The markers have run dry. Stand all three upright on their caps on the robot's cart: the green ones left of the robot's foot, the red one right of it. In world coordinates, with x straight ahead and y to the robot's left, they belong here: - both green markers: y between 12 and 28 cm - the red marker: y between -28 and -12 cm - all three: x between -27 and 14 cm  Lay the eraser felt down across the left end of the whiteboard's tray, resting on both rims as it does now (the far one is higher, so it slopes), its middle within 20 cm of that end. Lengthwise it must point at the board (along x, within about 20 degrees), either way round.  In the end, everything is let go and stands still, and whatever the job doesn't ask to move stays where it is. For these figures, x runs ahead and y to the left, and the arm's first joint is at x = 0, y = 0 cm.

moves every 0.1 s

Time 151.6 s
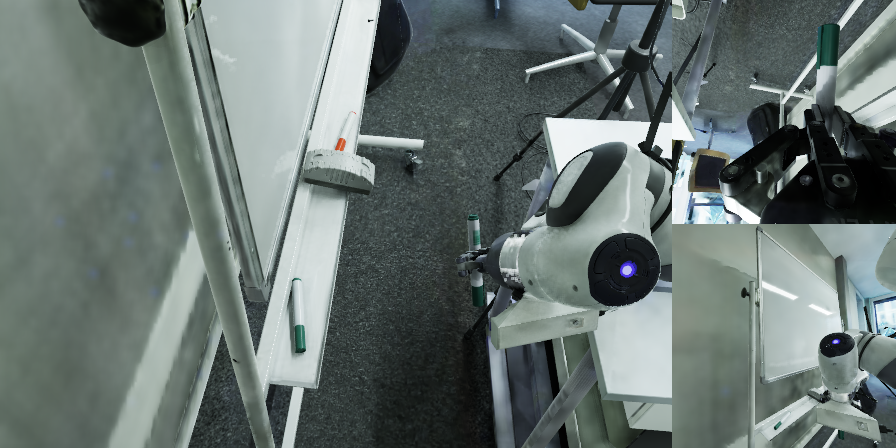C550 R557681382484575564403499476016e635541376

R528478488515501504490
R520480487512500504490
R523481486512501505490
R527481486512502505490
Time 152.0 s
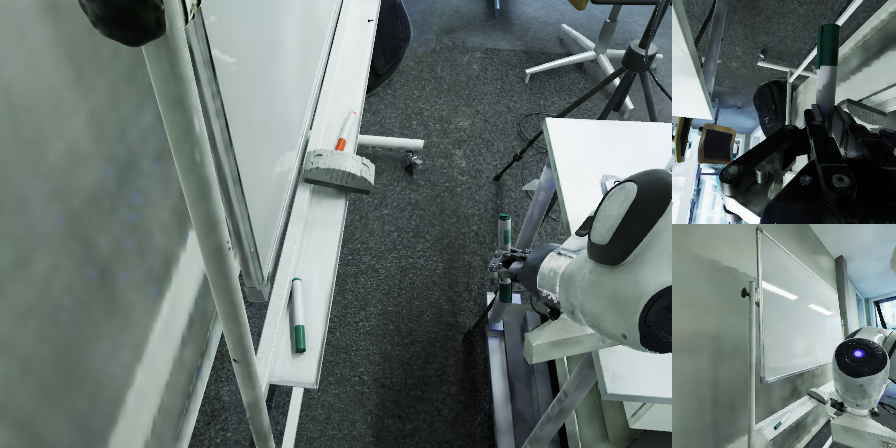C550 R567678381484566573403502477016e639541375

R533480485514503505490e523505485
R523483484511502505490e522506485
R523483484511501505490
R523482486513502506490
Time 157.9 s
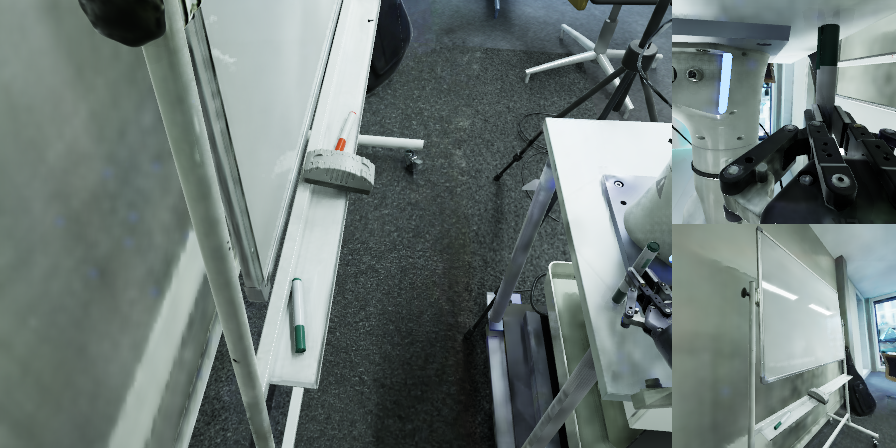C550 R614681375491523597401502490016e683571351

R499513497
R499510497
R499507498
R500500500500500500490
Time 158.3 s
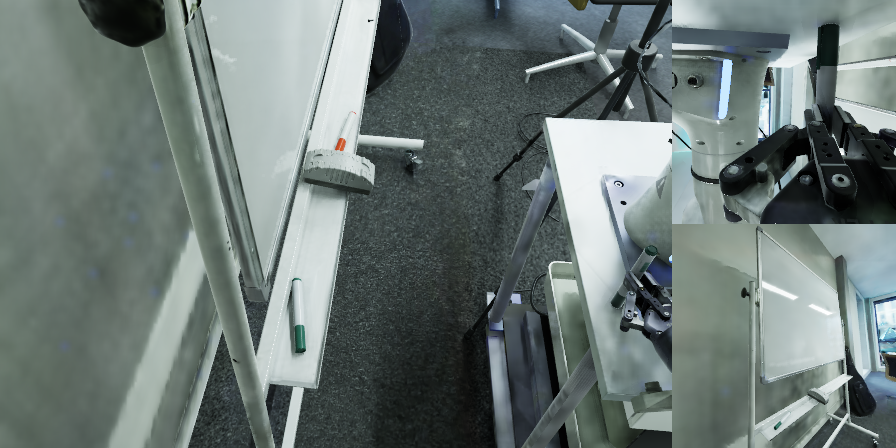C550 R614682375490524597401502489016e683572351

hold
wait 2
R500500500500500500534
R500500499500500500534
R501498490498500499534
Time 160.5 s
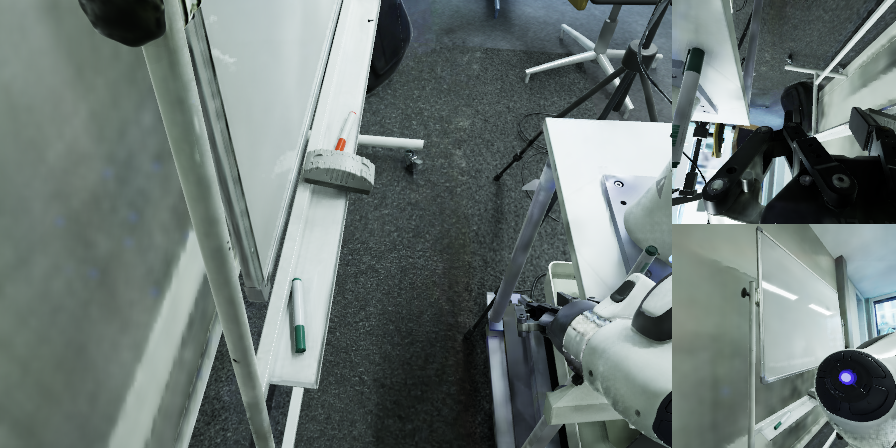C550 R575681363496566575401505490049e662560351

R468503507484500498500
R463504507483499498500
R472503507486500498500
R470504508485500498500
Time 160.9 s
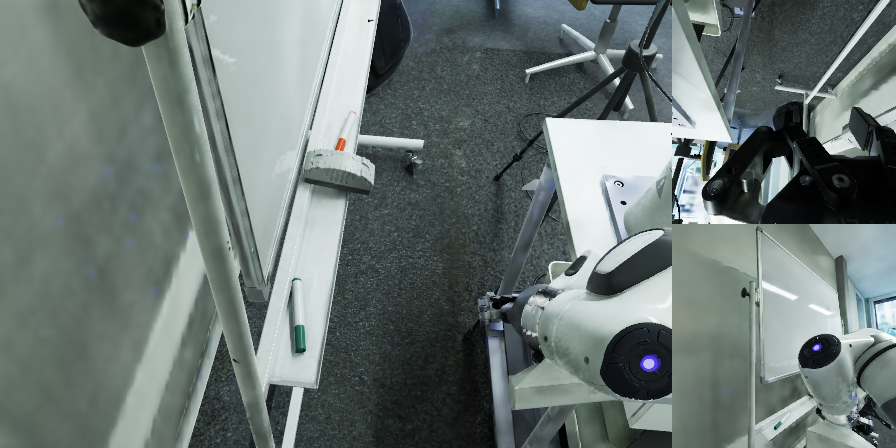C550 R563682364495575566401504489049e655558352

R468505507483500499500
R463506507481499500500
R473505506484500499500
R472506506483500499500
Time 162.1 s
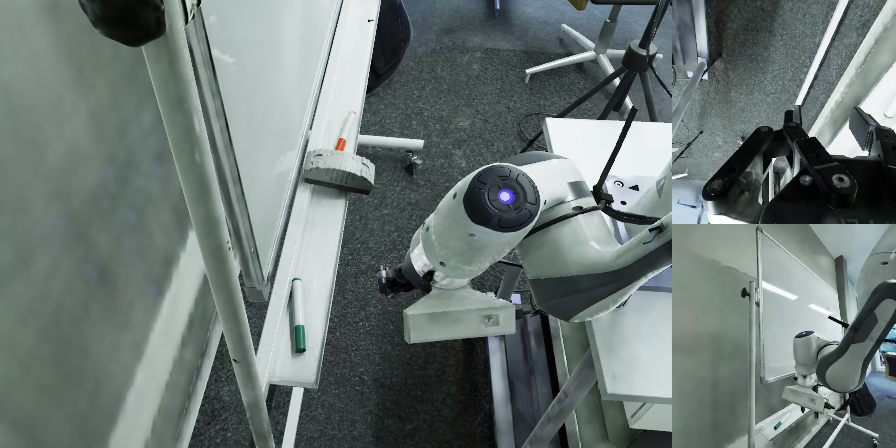C550 R529688370485594531402489484049e627553359

R468504500482499505500
R463505499480498506500
R458505504480498507500
R455504506479497508500
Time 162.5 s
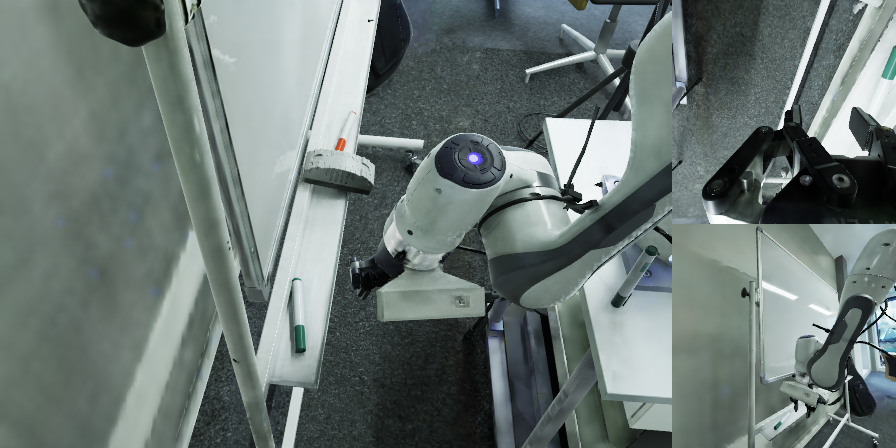C550 R518692372478596515403481484049e615553366

R456502506480497508500
R455501507480497509500
R455500506481497510500
R466497504486498508500
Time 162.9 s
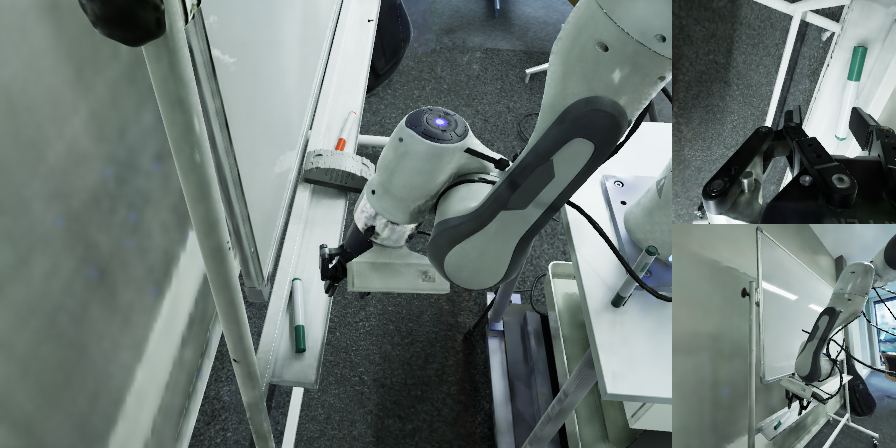C550 R505696374471596497406471486049e600554379

R469496504488498508500
R471501503489499508500
R473507501489499508500
R474512504490499507500e465520561
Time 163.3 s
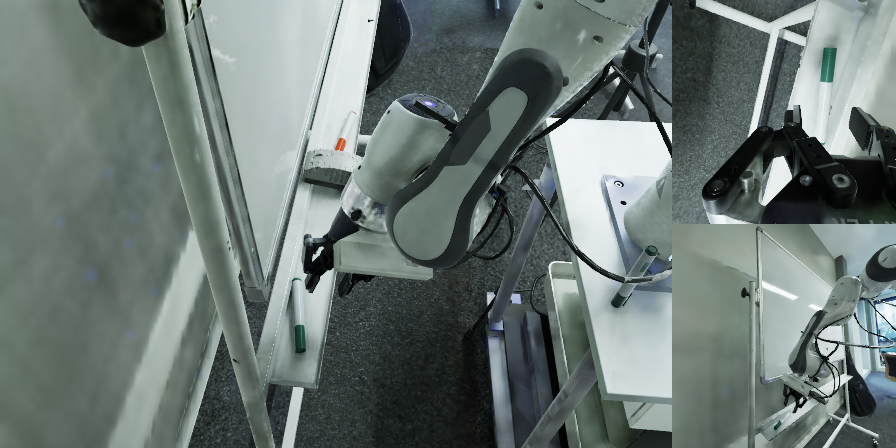C550 R498696375464592485408462487049e592556393

R476515506491499506500e467523560
R479513506493500505500
R483513503495501504500
R486511500496501503500
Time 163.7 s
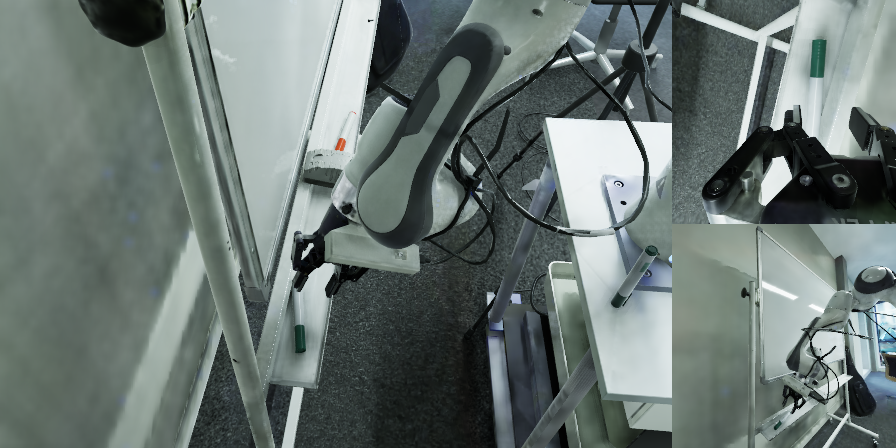C550 R493699377461589478410458489049e584561407

R490511497497501503500
R492510497497501502500
R492510499497501502500
R492509501498500502500
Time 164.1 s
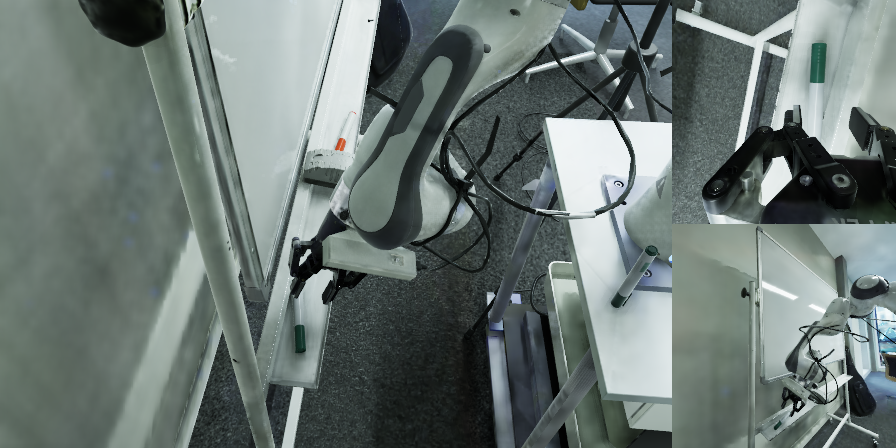C550 R492702376460588476410457490049e581565413

R493506501
R494504501
R494501501
R495500500
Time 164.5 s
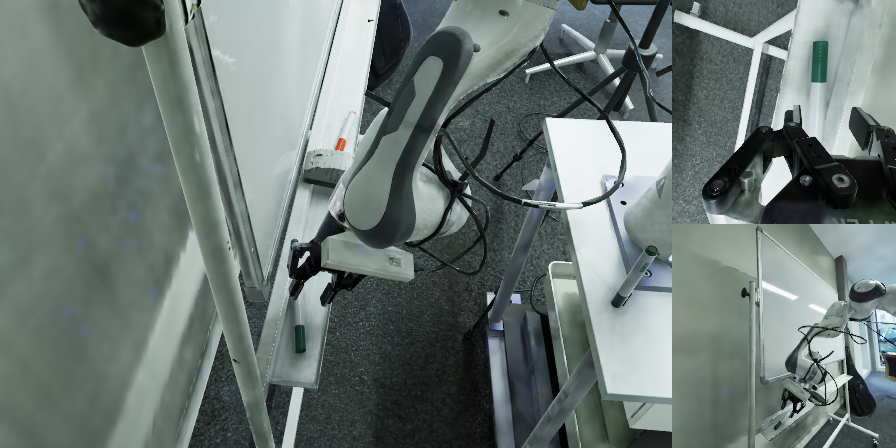C550 R492704376460588475411456491049e579567416

R495499500
R496499501
R497500501
R498500501
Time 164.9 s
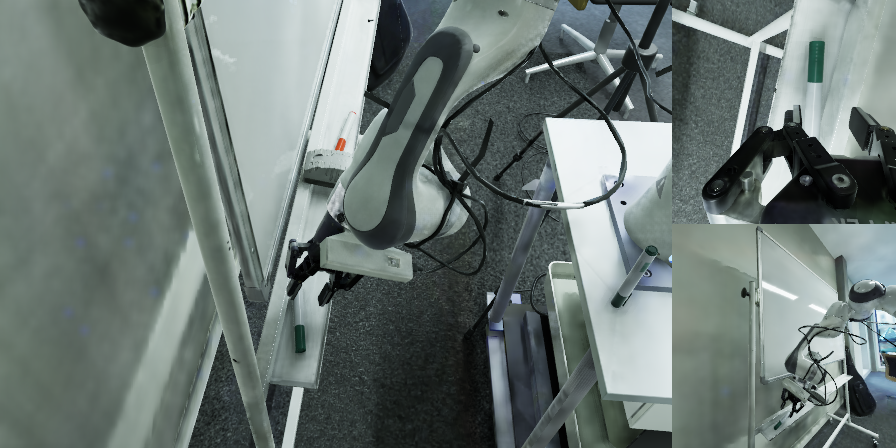C550 R491703376459588475411455490049e579568416

hold
hold
hold
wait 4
R499504500500500500474
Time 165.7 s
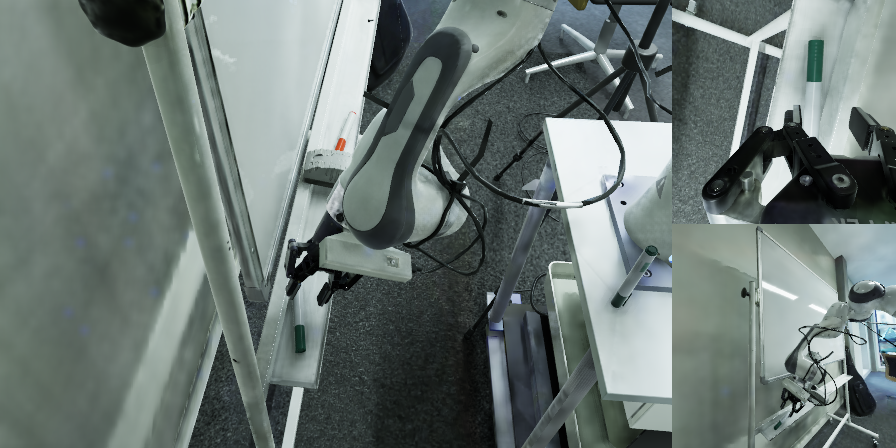C550 R490704376459587475411455490048e579568417

R497508500500499500474
R496511500500499500476
R495513500499499500486
R495514501500499500495
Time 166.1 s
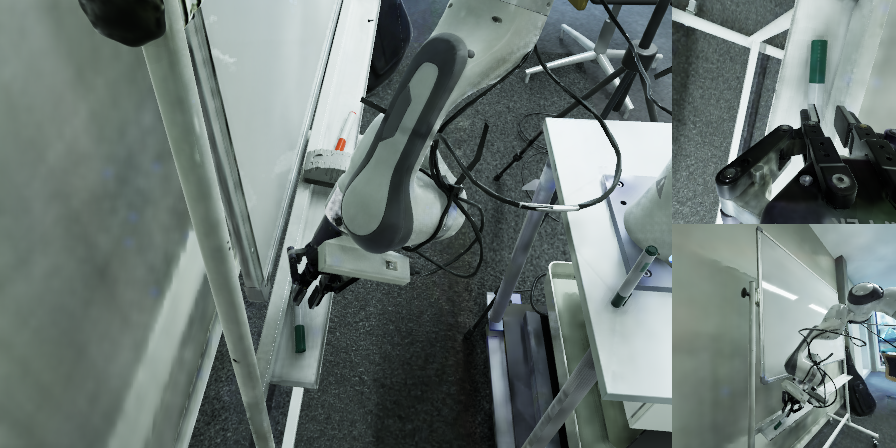C550 R490706376459587474411455489023e577570417

R495514501
R496512500
R496511500
R496509500
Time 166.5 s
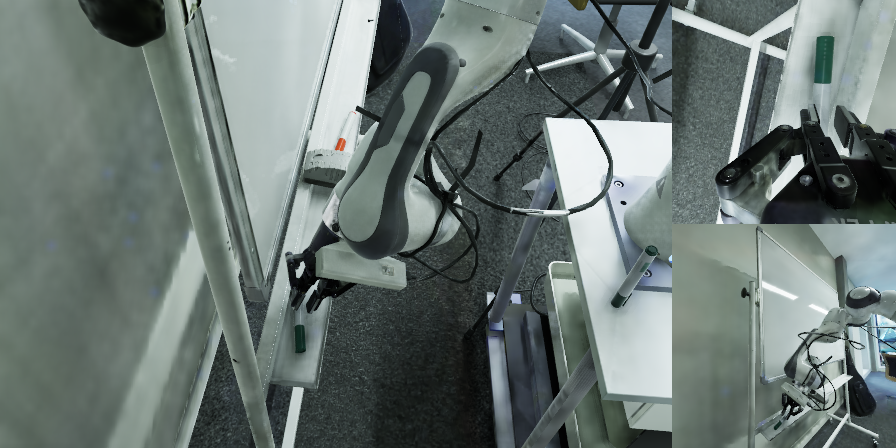C550 R489709376459587474411455490023e576573418

R495508500
R495507500
R496507500
R497507501
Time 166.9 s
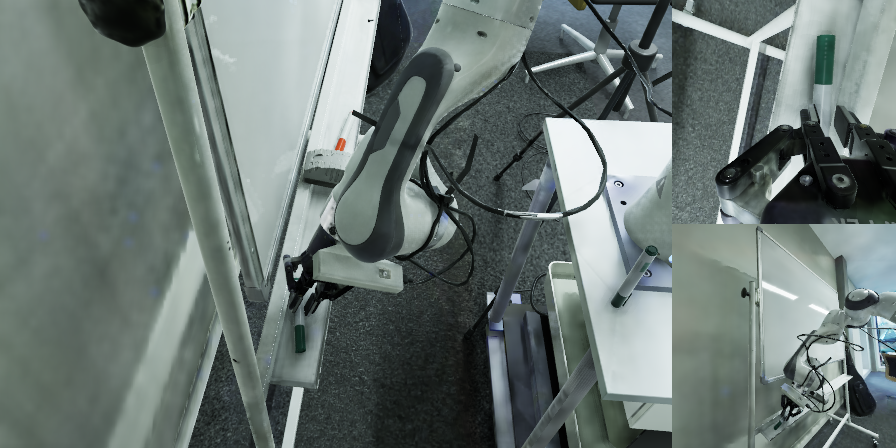C550 R488711375459587474411455490023e575575418

R498508501
R498508501
R499508501
R499506501
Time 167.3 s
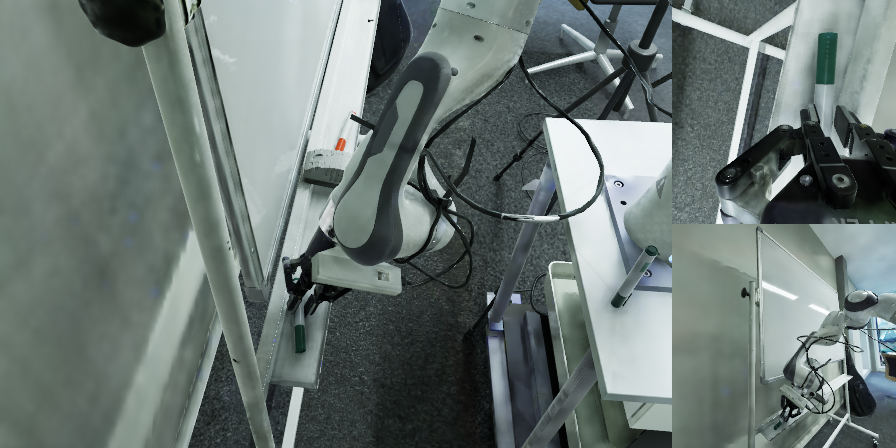C550 R487712376459587474411455490023e574576419

R500506501
R501506501
R501506501
R501506501
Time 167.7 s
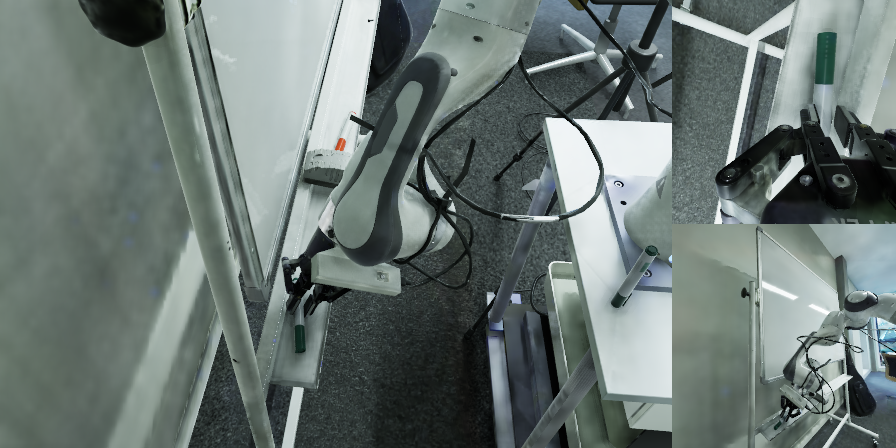C550 R487712376458587474412455490023e574577419

R501506501
R502506501
R502506501
R502506501
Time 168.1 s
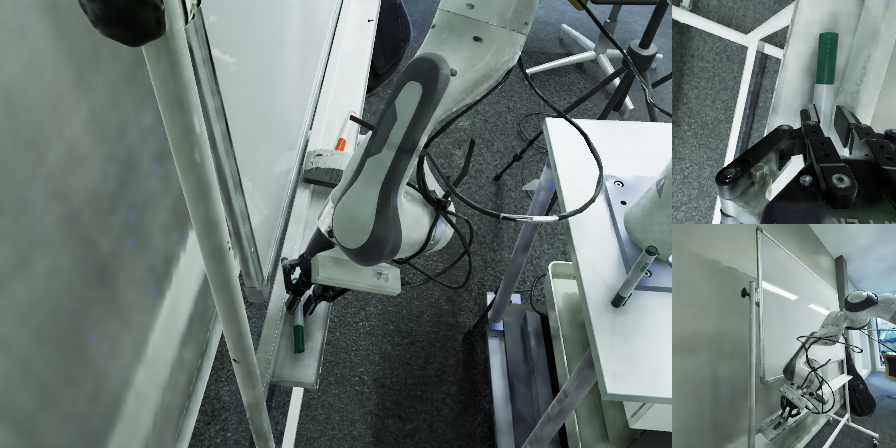C550 R487712376458587474412454489023e574577419

R502506501
R502506501500500499476
R503506501500500499476
R502506501500500499479
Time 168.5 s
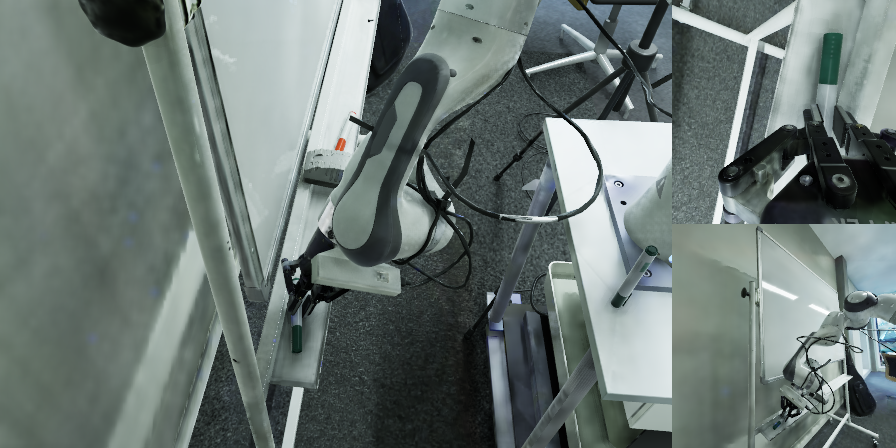C550 R487712375458587474412454489018e574577418

R502505501500500499482
R502505501500500499482
R502505501500500499482
R502505501
R502505501
R502505501
R502505501
R502505501
R502505501
R502505501
R502505501
R502505501
R502505501
R502505501
R502505501
R502505501
R502505501
R502505501
R502505501
R502505501
R502505501
R502505501
R502505501
R502505501
R503501501500500498490
R503496501500500496490
R506494500501500492490
R509492500501500487490
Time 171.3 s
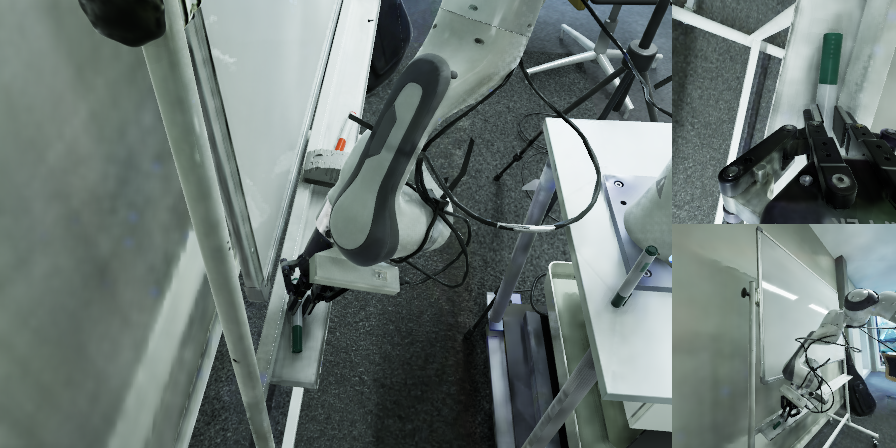C550 R487712376461588474410457488018e575575414

R511493500502500486490
R513494499502501486490
R513497499501502489490
R513499499500502491490
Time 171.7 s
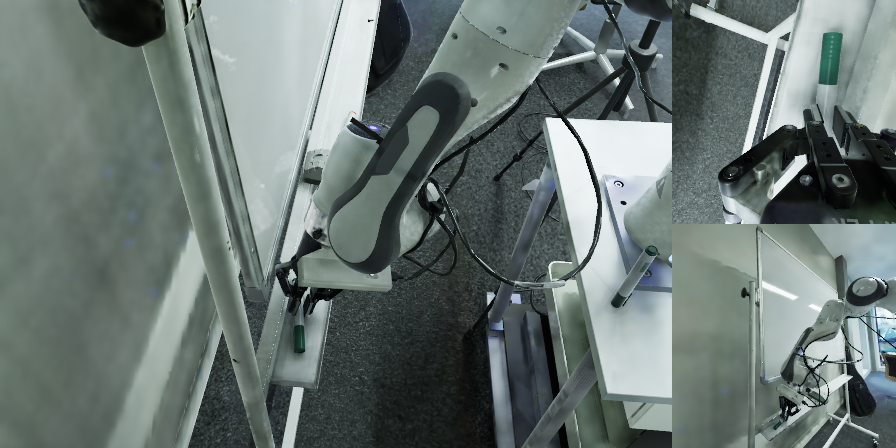C550 R488712375470593478407467487018e578570398

R512499500498501494490
R512498500498501495490
R512498500497501495490
R512498500498501495490
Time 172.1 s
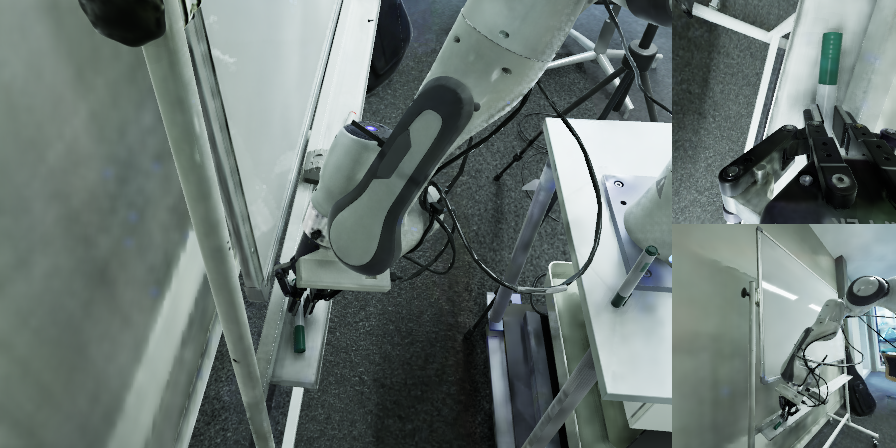C550 R488712375471593478406467487017e578570396

R512498500498501495490
R512498500498501495490
R512498499498501495490
R512498499498501495490
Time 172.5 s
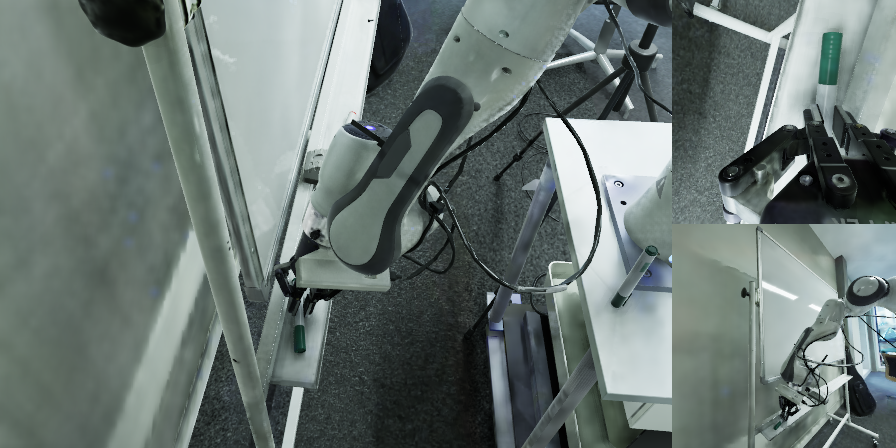C550 R488712375471593478406468486017e578570396

R512498500498502496490
R512498500498502496490
R512498500498502496490
R511500500498502496514
R511501500498502496508
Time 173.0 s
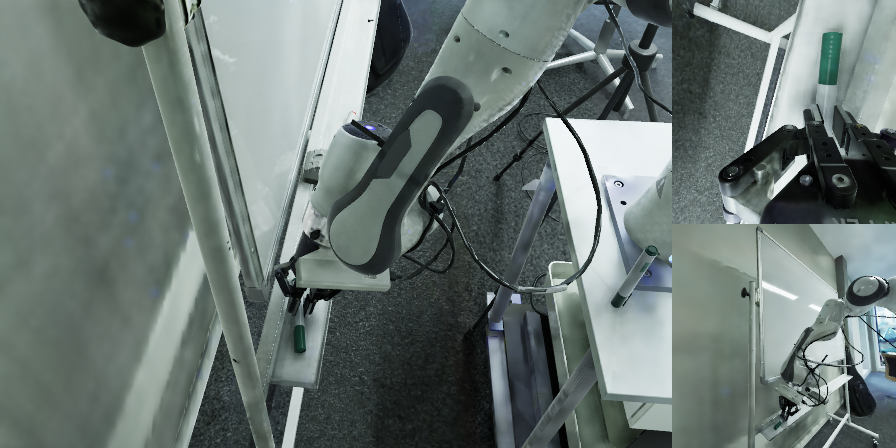C550 R488712376471593478406468486021e578570396

R511502501498502496508
R510502501498502496500
R510502501498502496500
R510502501498502496500
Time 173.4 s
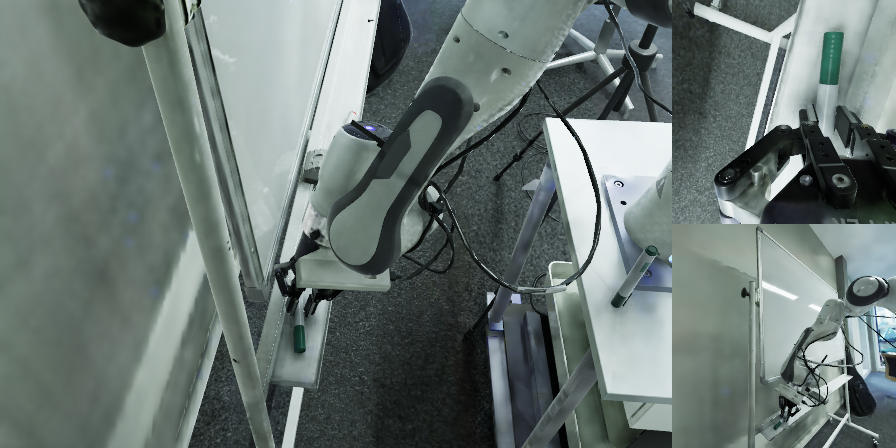C550 R488713376471593478406468486025e578570396

R510502501498502496500
R510502501498502496500
R510502501498502496500
R510502501498502496500
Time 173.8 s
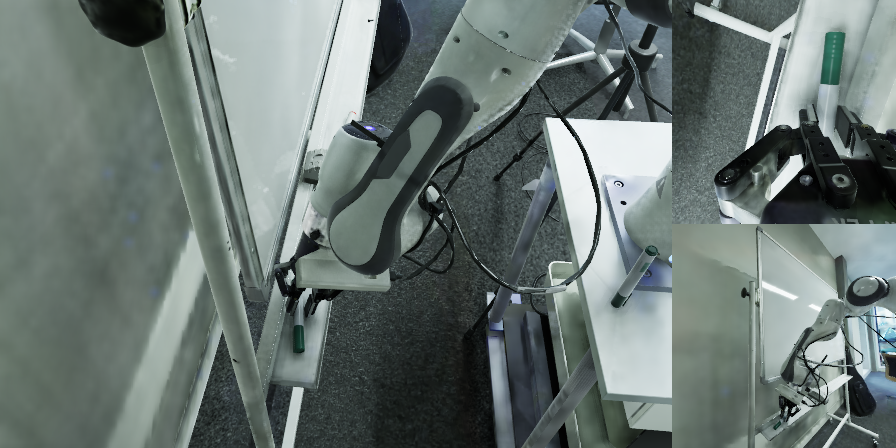C550 R488713376471593478406468486025e578570396

R510502501498502496500
R510502501498502496500
R510502501498502496474
R510502501498502496474
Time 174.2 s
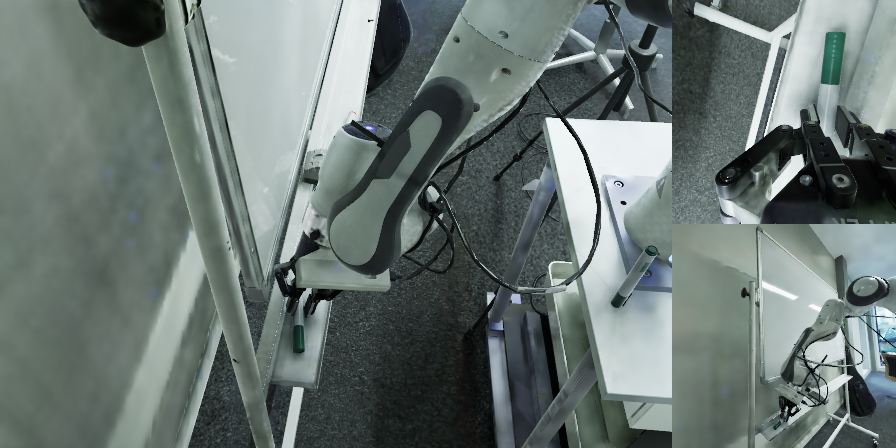C550 R488713376471593478406468486020e578570396

R510502501498502496476
R510501500498501496482
R510501500498501496482
R510501500498501496482
R510501500498501496490
R510501500498501496490
R510501500498501496490
R510501500498501496490
R510501500498501496490
R510501500498501497490
